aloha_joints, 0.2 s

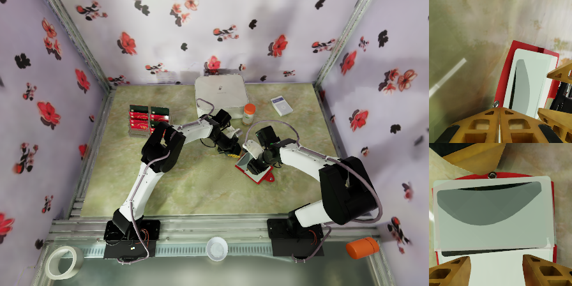R joints 22 85 42 -31 -7 -23, 256 -182 27, 20 22 -96, 71 -71 -1, 41. L joints -41 140 103 -36 50 -21, 308 -116 14, -34 -71 -62, -28 -55 79, 0. Camera -113 -2 851, 50 -1 -86, -1 -100 0
[-0.710, 2.445, 1.794, -0.628, 0.872, -0.363, 0.00, 0.381, 1.488, 0.733, -0.537, -0.124, -0.394, 0.44]

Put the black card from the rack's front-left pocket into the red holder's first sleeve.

[-0.715, 2.450, 1.797, -0.659, 0.860, -0.351, 0.00, 0.424, 1.578, 0.854, -0.700, -0.055, -0.382, 0.43]
